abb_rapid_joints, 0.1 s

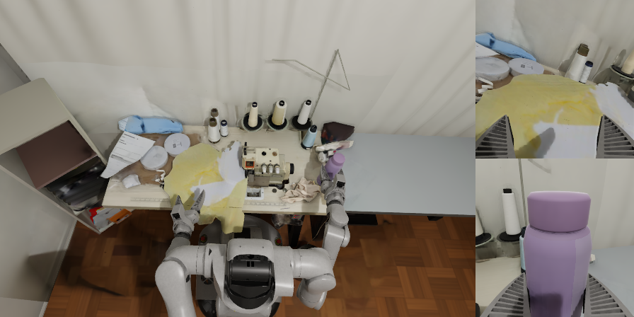R joints -89 -2 34 -160 17 -74 7, 491 -418 197, 92 -19 -35, -20 -98 0, 77. L joints 142 -17 -9 -168 -17 32 -11, 354 258 138, 93 0 -37, 12 -95 30, 119. Camera -161 46 1324, 52 0 -85, 3 -100 2
T_ROB_R: MoveAbsJ [-88.8,-2.1,33.9,-160.3,17.1,-74.0,7.0], vmax, fine, tool0;
T_ROB_R: g_MoveTo 77.1;
T_ROB_L: MoveAbsJ [141.5,-17.4,-9.1,-168.5,-16.6,31.7,-10.6], vmax, fine, tool0;
T_ROB_L: g_MoveTo 119.1;

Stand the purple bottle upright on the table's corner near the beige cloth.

T_ROB_R: MoveAbsJ [-97.5,-2.9,43.6,-162.2,25.4,-68.5,12.8], vmax, fine, tool0;
T_ROB_R: g_MoveTo 66.7;
T_ROB_L: g_MoveTo 118.9;
